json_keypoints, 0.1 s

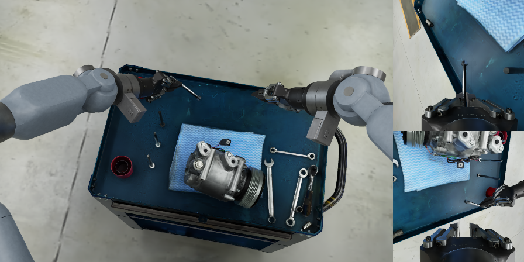R 570 -79 205, 27 58 -77, 0 80 61, 21. L 633 134 57, 49 -53 -69, -52 46 -72, 7. Camera 129 -8 1160, 32 6 -94, 18 -98 0
{"right": {"points": [537.1, -149.5, 296.4, 569.6, -95.7, 192.1, 569.6, -63.0, 217.0]}, "left": {"points": [574.4, 197.6, 140.0, 626.4, 139.7, 47.7, 640.3, 127.5, 67.1]}}

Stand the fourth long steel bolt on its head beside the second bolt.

{"right": {"points": [537.1, -149.5, 296.2, 569.5, -96.1, 191.7, 569.5, -62.8, 217.0]}, "left": {"points": [567.6, 205.9, 142.2, 624.7, 143.9, 56.2, 632.2, 133.2, 71.3]}}
